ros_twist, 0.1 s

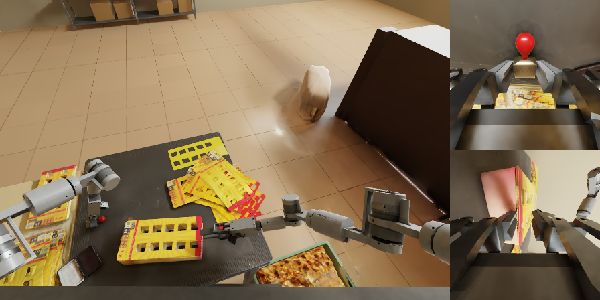R 409 76 86, -5 96 -26, -2 26 97, 25. L 485 579 23, -18 37 -91, -91 -42 1, 37. Base. Camera 106 -1 941, 66 0 -76, 0 -100 0

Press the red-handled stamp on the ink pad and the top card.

right_twist: {linear: {x: 0.000, y: 0.000, z: 0.000}, angular: {x: 0.00, y: 0.00, z: 0.00}}
right_gripper: {position: 0.026}
left_twist: {linear: {x: 0.031, y: -0.060, z: 0.076}, angular: {x: -0.40, y: -0.43, z: -0.07}}
left_gripper: {position: 0.000}
cmd_vel: {linear: {x: 0.004, y: -0.002}, angular: {z: -0.03}}
